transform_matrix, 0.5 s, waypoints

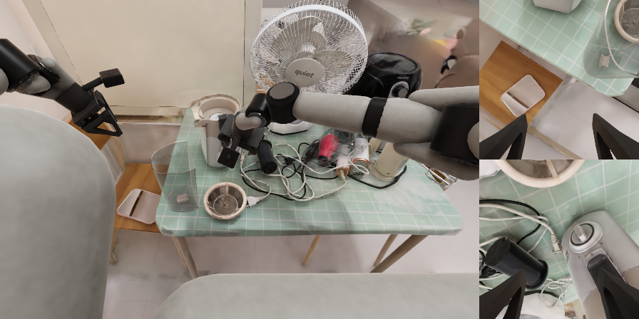R 560 58 169, 30 12 -95, 34 91 22, 63. L 543 374 259, 23 -38 -90, -85 -53 1, 57. Base. Camera 63 59 632, 70 0 -72, -1 -100 0
right matrix: -0.888 0.345 0.303 0.560 0.393 0.912 0.116 0.058 -0.237 0.223 -0.946 0.169; gripper: 0.063
left matrix: 0.480 -0.847 0.227 0.543 -0.758 -0.531 -0.379 0.374 0.441 0.010 -0.897 0.259; gripper: 0.057
base: 0.000 0.000 0.000

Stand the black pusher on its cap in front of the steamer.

right matrix: -0.844 0.016 0.535 0.583 0.067 0.995 0.075 -0.006 -0.531 0.099 -0.841 0.135; gripper: 0.075
left matrix: 0.480 -0.847 0.227 0.543 -0.757 -0.531 -0.381 0.374 0.443 0.011 -0.896 0.260; gripper: 0.058
